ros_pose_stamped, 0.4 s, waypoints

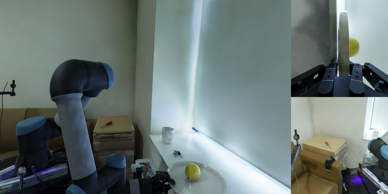R 345 -590 81, 76 -64 0, 0 0 100, 10. Camera -195 -844 549, 79 60 -13, 61 -79 2
pose: {position: {x: 0.3453, y: -0.5904, z: 0.0813}, orientation: {x: 0.641, y: 0.300, z: 0.296, w: 0.641}}
gripper: {position: 0.0100}

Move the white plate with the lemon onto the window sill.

pose: {position: {x: 0.3450, y: -0.5908, z: 0.0800}, orientation: {x: 0.641, y: 0.299, z: 0.296, w: 0.641}}
gripper: {position: 0.0357}
